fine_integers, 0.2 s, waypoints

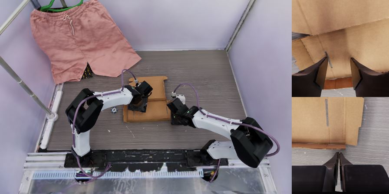R 199 -156 29, 47 10 -87, 6 -99 -9, 0. L 277 42 19, 35 -5 -94, -19 -98 -2, 49. Camera -170 -9 944, 50 0 -87, -1 -100 -1
19919,-15638,2945,-29503,-518,-7488,0,27684,4233,1885,30634,-2954,5601,4917

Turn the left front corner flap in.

21958,-15224,2966,-29397,-410,-7572,0,27798,3826,-86,30632,-2629,5626,4900
